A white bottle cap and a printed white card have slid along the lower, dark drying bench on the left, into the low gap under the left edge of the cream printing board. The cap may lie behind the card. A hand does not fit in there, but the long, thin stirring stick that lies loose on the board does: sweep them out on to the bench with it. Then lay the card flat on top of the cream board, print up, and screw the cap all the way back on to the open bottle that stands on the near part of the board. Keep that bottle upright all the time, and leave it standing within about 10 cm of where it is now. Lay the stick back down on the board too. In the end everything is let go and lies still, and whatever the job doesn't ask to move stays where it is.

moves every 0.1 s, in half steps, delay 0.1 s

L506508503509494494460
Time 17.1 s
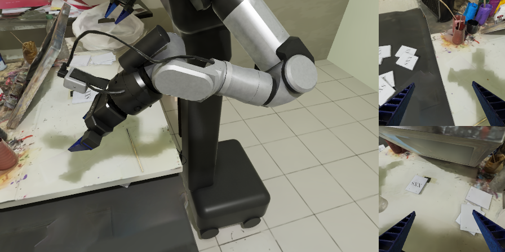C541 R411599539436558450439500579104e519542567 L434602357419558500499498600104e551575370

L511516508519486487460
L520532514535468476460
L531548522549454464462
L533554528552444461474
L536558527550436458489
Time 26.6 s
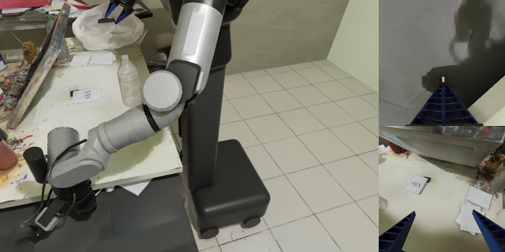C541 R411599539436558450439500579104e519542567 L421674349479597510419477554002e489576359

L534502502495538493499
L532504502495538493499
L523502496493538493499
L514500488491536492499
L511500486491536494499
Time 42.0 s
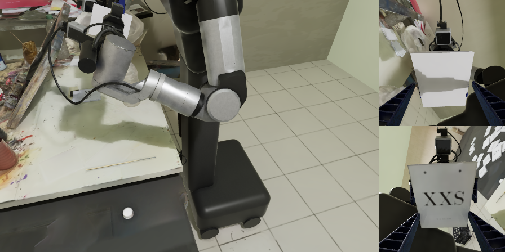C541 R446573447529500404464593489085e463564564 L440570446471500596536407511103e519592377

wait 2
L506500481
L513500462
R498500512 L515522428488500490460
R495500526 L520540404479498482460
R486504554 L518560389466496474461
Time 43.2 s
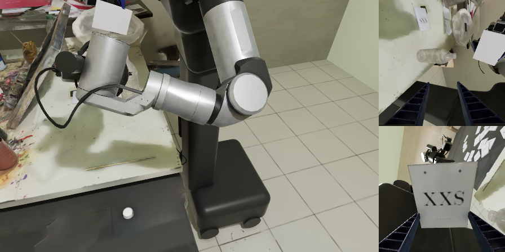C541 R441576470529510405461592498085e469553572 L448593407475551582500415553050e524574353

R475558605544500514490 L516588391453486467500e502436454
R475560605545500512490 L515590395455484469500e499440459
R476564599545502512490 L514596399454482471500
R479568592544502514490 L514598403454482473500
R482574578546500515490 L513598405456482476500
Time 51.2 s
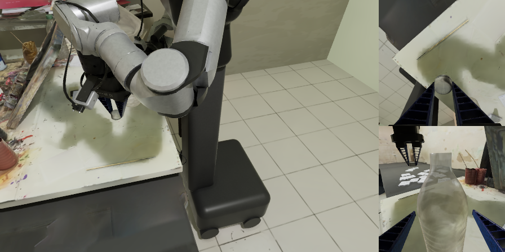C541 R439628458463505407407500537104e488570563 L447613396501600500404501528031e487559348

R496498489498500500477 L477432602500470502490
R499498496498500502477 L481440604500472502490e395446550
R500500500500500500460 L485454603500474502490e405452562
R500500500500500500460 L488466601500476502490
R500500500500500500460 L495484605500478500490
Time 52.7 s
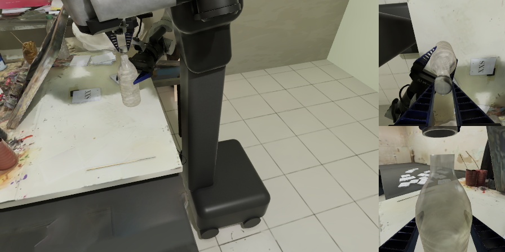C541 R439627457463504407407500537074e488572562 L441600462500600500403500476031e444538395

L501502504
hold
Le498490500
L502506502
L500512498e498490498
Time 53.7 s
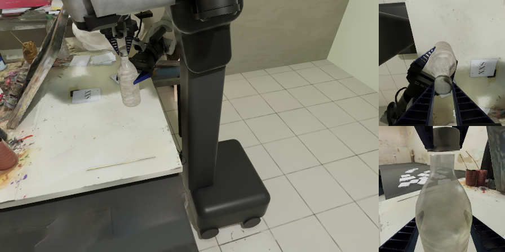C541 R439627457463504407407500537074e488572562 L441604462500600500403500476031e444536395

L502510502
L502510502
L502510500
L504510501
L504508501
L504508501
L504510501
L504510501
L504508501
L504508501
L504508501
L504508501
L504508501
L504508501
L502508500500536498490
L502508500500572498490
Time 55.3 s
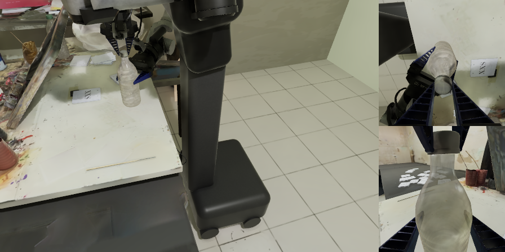C541 R439627457463504407407500537074e488572562 L441605462499600500401499489031e444533395

L502508502500578498490
L502504502500578500490
L502502502500544500490
L502500502500510500490
hold
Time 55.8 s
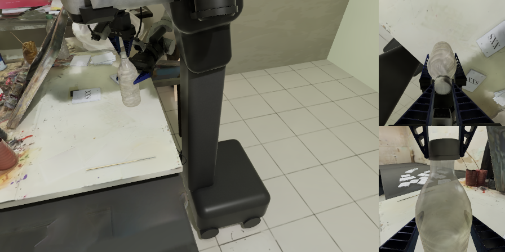C541 R439627457463504407407500537074e488572562 L441606462500600500407500537031e444533395

hold
L500502502500544500490
L500502502500588500490
L500502502498598498490
L500502502498598500490
L500502502500598500490
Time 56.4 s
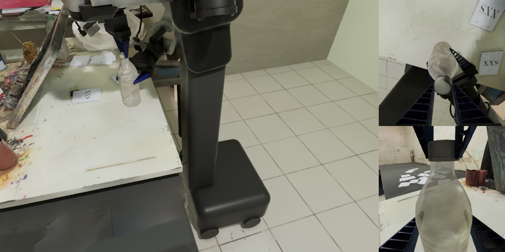C541 R439627457463504407407500537074e488572562 L441606462500600499456501590031e444532397

L500502502500598500490
L499502504500598500490
L501502504500598500490
L501502504500554500490
L499502504500510500490
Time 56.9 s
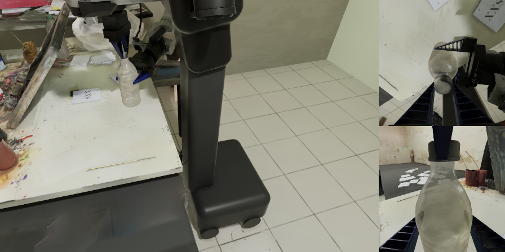C541 R439627457463504407407500537074e488572562 L441606462500600499534501594031e443531400

hold
hold
hold
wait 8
L499500504502502500525
L499500504502502500525
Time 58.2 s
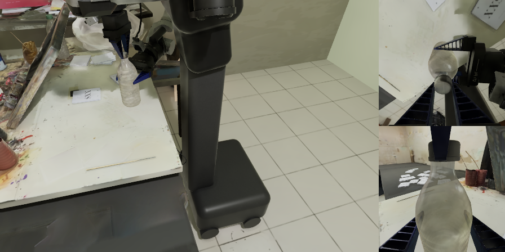C541 R439627457463504407407499537074e488572562 L441606463500600499534501594038e443531400

L500500502500500500517
hold
hold
hold
hold
R498500500500500500531
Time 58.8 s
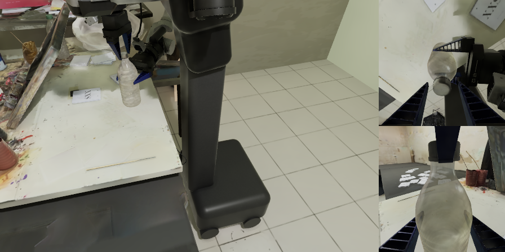C541 R439627457463504407407500537074e488572562 L441606463500600499534501594054e443531400

R500500500500500500531
R500500500500500500525 L500488498
R500500500500500500506 L500478498e499472496
R502500511 L501464486e501460482
R507498520 L503456470
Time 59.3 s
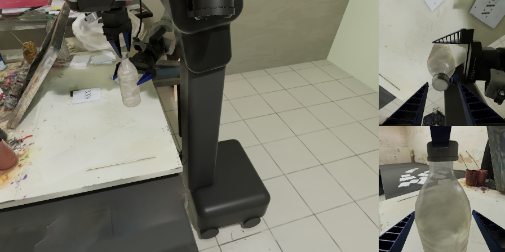C541 R439627457463503407407500537103e488571563 L442602462500600499534501594054e444528397

R516500544 L513466437
R522498559 L520480410
R526502572 L527490397
R527500574 L529492399
R528502572 L522496425
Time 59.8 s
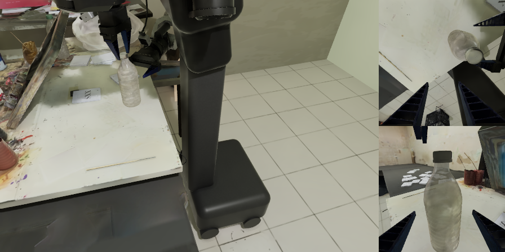C541 R445626472464503407407500536103e490564567 L447597440500600499534501594054e447523380

R526500568 L515498452
R517500550 L508498479
R510502532 L503498494
R505500517 Le503486496
R502502509 Le503486496
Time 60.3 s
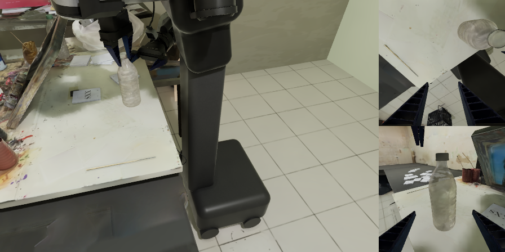C541 R449625482463503407407500537103e491559570 L449596434500600500534500594054e451522371

hold
hold
hold
hold
hold
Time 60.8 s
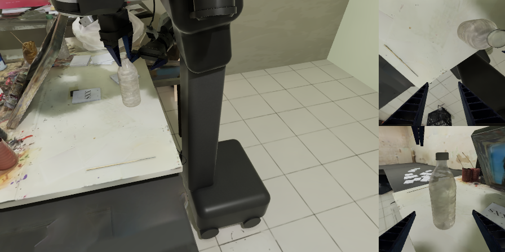C541 R449626482463504407407500537103e491559570 L449596433500600499534501594054e452521371

hold
hold
hold
hold
hold
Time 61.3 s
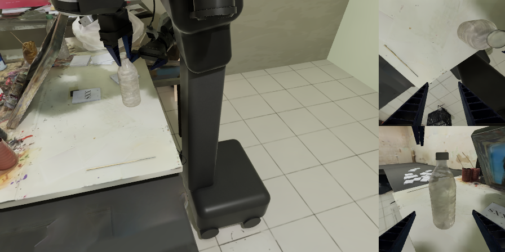C541 R449626482463504407407500537103e491559570 L449596434500600499534501594054e452521371

hold
hold
hold
hold
hold
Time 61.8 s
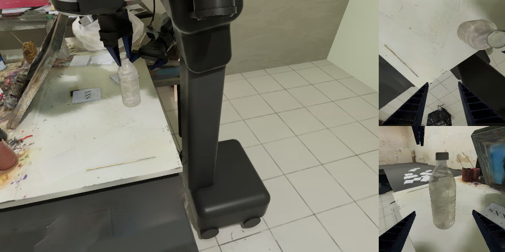C541 R449626482463504407407500537103e491559570 L449596434500600499534501594054e452521371

done
